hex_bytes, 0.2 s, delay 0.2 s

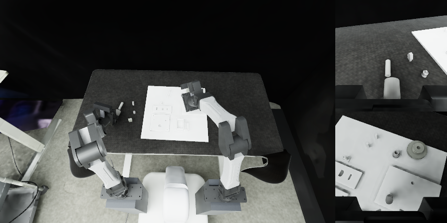R 124 893 562, -18 83 53, 95 0 32, 34. L -319 939 535, 28 46 85, 95 -1 -31, 29. Camera 969, 0 85 52, 100 1 0

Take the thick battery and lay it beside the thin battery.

7FB7FC8058007F880184A7F180780080A7EE7ECC31
